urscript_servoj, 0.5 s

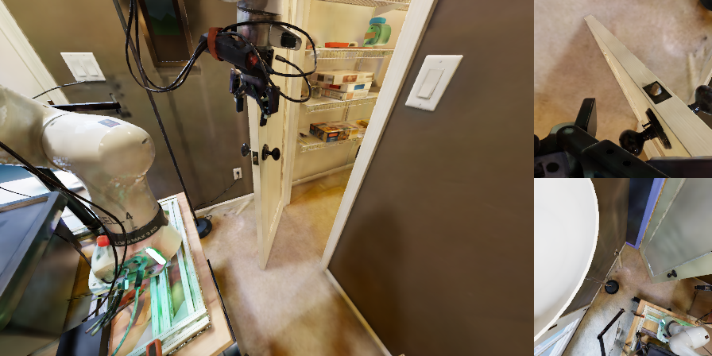R joints 42 -48 -40 -144 -17 103 1, 10 -345 1075, 22 5 -97, 93 30 23, 84. Camera -419 -138 1221, 69 -41 -59, -52 -85 -1
servoj([0.7417, -0.8404, -0.6966, -2.5172, -0.2931, 1.8038, 0.0139])
rq_move(1)

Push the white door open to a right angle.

servoj([1.3056, -0.4375, -1.2567, -2.0378, -0.0224, 1.6430, -0.4934])
